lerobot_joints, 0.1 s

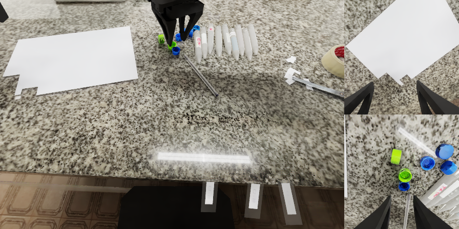R joints -105 10 101 -93 -116 -50 76, 544 18 45, -1 -1 -100, 50 -87 0, 34. L joints 122 -70 -105 114 103 19 -89, 484 325 133, 17 -8 -98, -42 -91 0, 64. Torso joints 100. Base. Camera 220 27 258, 50 0 -87, 1 -100 1
{"right_j1.pos": -104.9, "right_j2.pos": 9.8, "right_j3.pos": 101.5, "right_j4.pos": -93.4, "right_j5.pos": -115.8, "right_j6.pos": -50.0, "right_j7.pos": 75.8, "right_grip.pos": 34, "left_j1.pos": 121.9, "left_j2.pos": -69.6, "left_j3.pos": -105.0, "left_j4.pos": 113.8, "left_j5.pos": 102.7, "left_j6.pos": 18.8, "left_j7.pos": -89.3, "left_grip.pos": 64, "t1.pos": 100.0, "forward.pos": 0.0, "left.pos": 0.0, "turn_left.pos": 0.0}

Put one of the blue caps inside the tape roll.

{"right_j1.pos": -104.9, "right_j2.pos": 9.8, "right_j3.pos": 102.0, "right_j4.pos": -93.4, "right_j5.pos": -116.1, "right_j6.pos": -49.6, "right_j7.pos": 75.2, "right_grip.pos": 35, "left_j1.pos": 126.5, "left_j2.pos": -67.7, "left_j3.pos": -112.3, "left_j4.pos": 113.1, "left_j5.pos": 104.8, "left_j6.pos": 15.7, "left_j7.pos": -89.2, "left_grip.pos": 64, "t1.pos": 100.0, "forward.pos": 0.0, "left.pos": 0.0, "turn_left.pos": 0.0}
